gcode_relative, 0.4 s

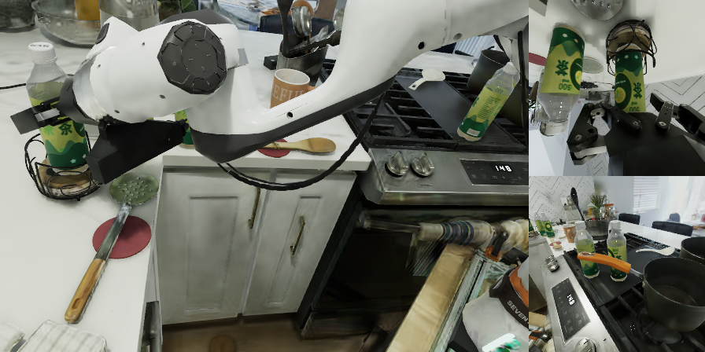R 737 459 151, 83 11 -54, -13 99 1, 88. Camera 210 625 461, 44 -64 -63, -74 -66 15

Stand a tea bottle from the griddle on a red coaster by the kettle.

G91 G1 X-50.5 Y-40.3 Z23.3 A0.0 B2.1 C-3.4 S88.6
